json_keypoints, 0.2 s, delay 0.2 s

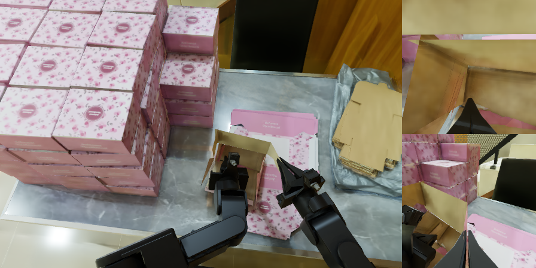R 408 -119 194, 85 52 -9, 53 -85 1, 2. L 455 17 61, 90 17 -40, 12 -98 -15, 0. Camera 132 -3 834, 46 12 -88, 14 -99 -6
{"right": {"points": [305.9, -181.4, 205.5, 401.9, -109.5, 194.3, 413.4, -128.1, 194.5]}, "left": {"points": [346.7, -3.8, 109.3, 456.0, 6.9, 59.9, 453.6, 26.5, 62.9]}}

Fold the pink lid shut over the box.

{"right": {"points": [305.9, -181.4, 205.5, 402.4, -110.3, 194.3, 412.9, -127.3, 194.5]}, "left": {"points": [344.5, 4.7, 108.6, 454.3, 18.2, 61.1, 451.4, 37.7, 64.1]}}
